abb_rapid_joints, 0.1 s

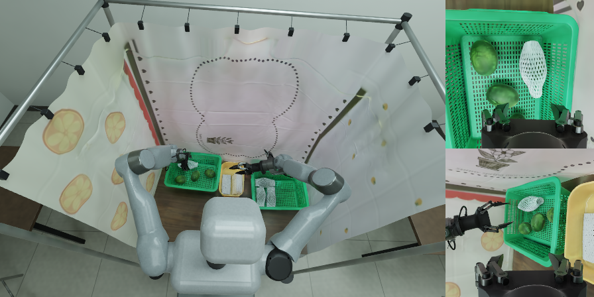R joints -124 -50 50 88 154 -36 -38, 499 -77 258, 7 86 -51, 5 -52 -85, 79. L joints -57 -71 137 -83 112 3 -22, 589 197 154, 27 -20 -94, 96 -7 28, 73. Camera -86 -4 1468, 52 0 -85, 3 -100 2
T_ROB_R: MoveAbsJ [-123.7,-49.9,50.1,87.7,153.8,-35.5,-37.9], vmax, fine, tool0;
T_ROB_R: g_MoveTo 78.7;
T_ROB_L: MoveAbsJ [-56.5,-71.2,137.3,-83.0,112.4,3.3,-21.7], vmax, fine, tool0;
T_ROB_L: g_MoveTo 73.2;

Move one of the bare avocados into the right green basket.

T_ROB_R: g_MoveTo 79.4;
T_ROB_L: MoveAbsJ [-54.8,-73.4,134.8,-80.7,122.7,10.6,-24.9], vmax, fine, tool0;
T_ROB_L: g_MoveTo 74.0;
